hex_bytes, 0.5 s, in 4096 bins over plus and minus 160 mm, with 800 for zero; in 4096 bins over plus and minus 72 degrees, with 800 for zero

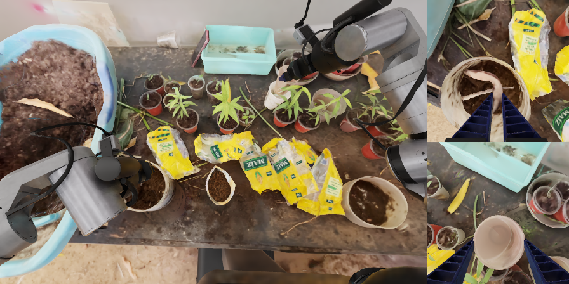R 263 531 435, -23 87 45, 89 0 46, 77. L -224 558 91, -12 96 27, 90 -1 43, 16. Camera 732, 0 94 33, 100 0 0

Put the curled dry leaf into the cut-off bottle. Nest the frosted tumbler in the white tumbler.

69D7FBA6F8008008004A172B7FCAA88007FF801E03
